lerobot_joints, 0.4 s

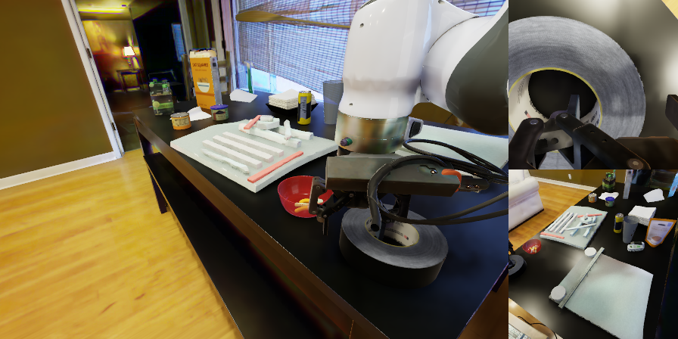R joints 23 23 0 -154 -19 177 92, 344 180 33, 0 0 -100, 77 64 0, 83. Camera 180 503 337, 71 -53 -46, -62 -78 -6
{"j1.pos": 23.2, "j2.pos": 22.5, "j3.pos": -0.2, "j4.pos": -154.3, "j5.pos": -18.8, "j6.pos": 177.3, "j7.pos": 92.4, "grip.pos": 94}

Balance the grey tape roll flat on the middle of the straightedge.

{"j1.pos": 23.3, "j2.pos": 22.8, "j3.pos": -0.2, "j4.pos": -154.1, "j5.pos": -18.8, "j6.pos": 177.4, "j7.pos": 92.6, "grip.pos": 94}
